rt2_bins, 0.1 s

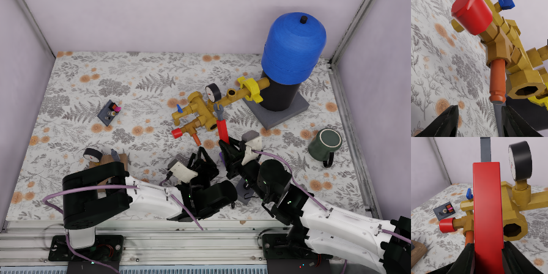R 238 -86 220, 83 56 -10, 53 -82 -19, 18. L 244 -10 135, 98 7 -17, 18 -54 82, 35. Camera -161 4 956, 49 -4 -87, -1 -100 4

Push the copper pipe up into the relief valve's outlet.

0 128 128 128 128 128 128 255 125 132 127 131 132 127 158
